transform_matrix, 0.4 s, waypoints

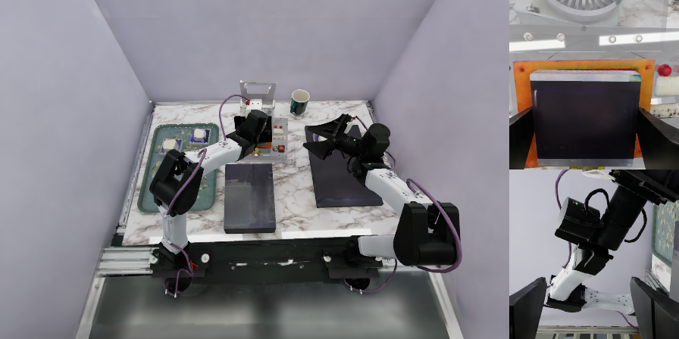R 331 -140 281, 54 84 -1, -2 0 -100, 76. L 471 32 137, 87 -13 -48, -8 -99 11, 87. Camera -111 45 851, 49 -1 -87, -1 -100 0
right matrix: 0.841 -0.018 0.541 0.331 -0.541 0.002 0.841 -0.140 -0.016 -1.000 -0.008 0.281; gripper: 0.076
left matrix: 0.491 -0.085 0.867 0.471 0.054 -0.990 -0.128 0.032 0.869 0.110 -0.482 0.137; gripper: 0.087

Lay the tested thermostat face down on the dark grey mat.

right matrix: 0.841 -0.020 0.541 0.331 -0.541 0.004 0.841 -0.140 -0.019 -1.000 -0.007 0.281
left matrix: 0.518 -0.187 0.835 0.467 0.221 -0.914 -0.342 0.040 0.826 0.361 -0.432 0.150; gripper: 0.068
